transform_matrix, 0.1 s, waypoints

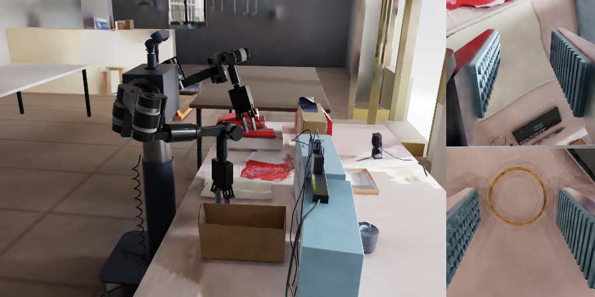R 356 -304 30, 0 1 -100, 71 -71 0, 49. L 454 49 269, 31 -14 -94, 89 -31 34, 33. Camera 522 -1835 852, -10 93 -34, 99 11 0
right matrix: 0.707 0.707 0.003 0.356 0.707 -0.707 0.009 -0.304 0.008 -0.004 -1.000 0.030; gripper: 0.049
left matrix: 0.337 0.889 0.312 0.454 0.941 -0.306 -0.143 0.049 -0.032 0.341 -0.939 0.269; gripper: 0.033

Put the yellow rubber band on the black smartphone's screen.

right matrix: 0.704 0.710 0.003 0.356 0.710 -0.704 0.004 -0.304 0.005 -0.001 -1.000 0.026; gripper: 0.051
left matrix: 0.344 0.886 0.311 0.453 0.939 -0.312 -0.147 0.046 -0.033 0.343 -0.939 0.267; gripper: 0.034
